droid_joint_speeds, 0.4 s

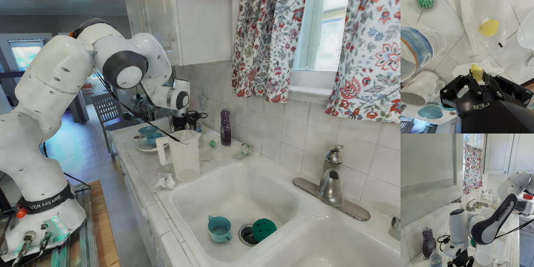R joints -29 48 54 -108 -37 129 -89, 551 239 71, -14 13 -98, -75 -67 2, 30. Camera 171 -684 532, 46 80 -39, 85 -52 -8

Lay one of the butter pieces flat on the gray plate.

[0.20, -0.03, -0.01, -0.03, 0.01, 0.06, 0.29, 0.66]
